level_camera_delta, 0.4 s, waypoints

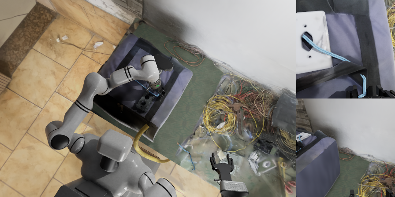R 320 1041 -37, 5 57 82, 100 1 -7, 62. L 47 1127 284, 14 99 -7, 76 -15 -63, 42. Camera 1520, -1 98 22, 100 1 0

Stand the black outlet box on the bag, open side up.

L481447501506537498520
